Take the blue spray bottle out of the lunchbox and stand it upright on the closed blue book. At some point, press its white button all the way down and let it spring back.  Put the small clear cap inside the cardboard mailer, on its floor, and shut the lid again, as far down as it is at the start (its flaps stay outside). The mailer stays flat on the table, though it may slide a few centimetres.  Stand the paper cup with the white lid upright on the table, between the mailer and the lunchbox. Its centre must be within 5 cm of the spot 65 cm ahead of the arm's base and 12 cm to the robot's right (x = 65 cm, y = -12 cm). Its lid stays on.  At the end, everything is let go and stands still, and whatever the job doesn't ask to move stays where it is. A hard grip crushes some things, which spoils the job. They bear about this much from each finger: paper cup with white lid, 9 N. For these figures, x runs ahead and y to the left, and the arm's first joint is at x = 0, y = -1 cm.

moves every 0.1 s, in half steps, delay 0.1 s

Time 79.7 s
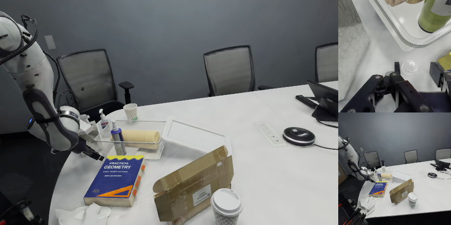C526 R401655453540583539571498430051e388503375

R502516515
R501514513
R503516512
R502514511
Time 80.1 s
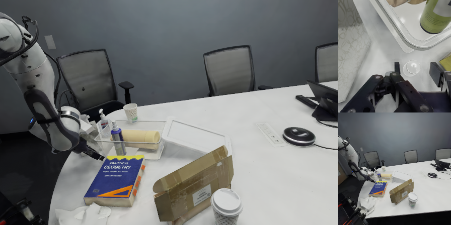C526 R401655454540583539571499430051e389504376

R503512508
R499506506
R498502504
R497498502
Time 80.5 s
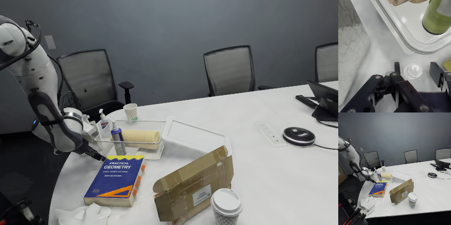C526 R402657455539583540572499431051e390506376

R496496500
R496496500
R497496499
R499496498
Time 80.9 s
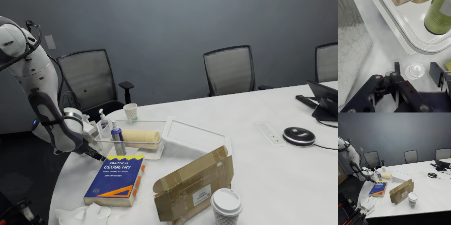C526 R401657455539583540573499431051e390506376

R501496497
R502496496
R502496496
R501496497
R501496497
R501496497
R501496497
R501496497
R501496497
R501496497
R501496497500500500460
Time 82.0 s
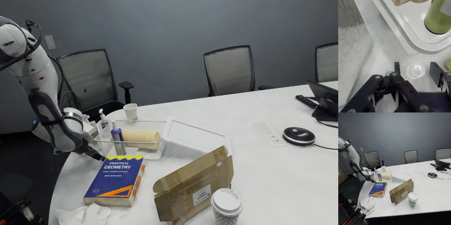C526 R401657456538583540572500431051e390506376

R501496497500500500460
R501498497500500500460
R501498497500502500463
R502500499500502500472
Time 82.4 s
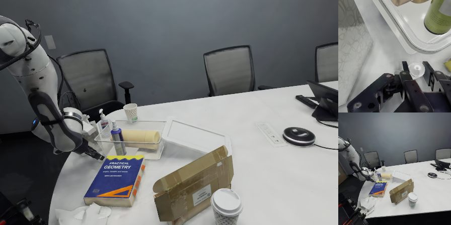C526 R401657455538583540572500431024e390506376

R502500499500500500476
R502500499500500500476
R502500499500500500476
hold
hold
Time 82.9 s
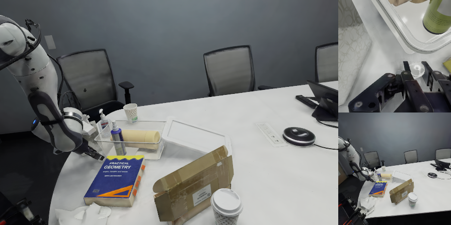C526 R401657455538583540572500431024e390505375

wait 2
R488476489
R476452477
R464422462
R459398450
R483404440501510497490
